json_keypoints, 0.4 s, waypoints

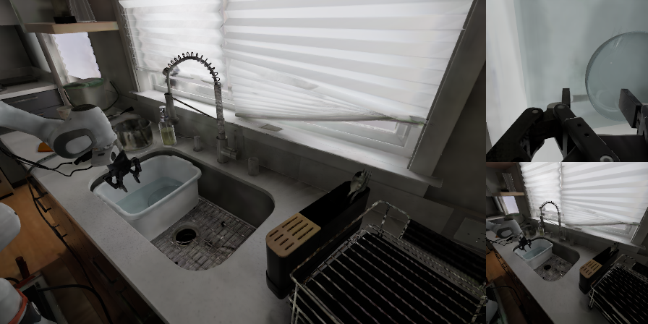R 438 282 -13, 17 1 -99, 98 4 17, 50. Camera 156 -567 560, 63 57 -52, 66 -75 -2
{"arm": {"points": [417.0, 281.6, 105.2, 403.2, 281.1, -19.0, 471.9, 283.9, -7.0]}}

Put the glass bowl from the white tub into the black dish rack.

{"arm": {"points": [456.9, 267.2, -27.8, 443.2, 267.6, -152.0, 511.4, 264.1, -140.1]}}
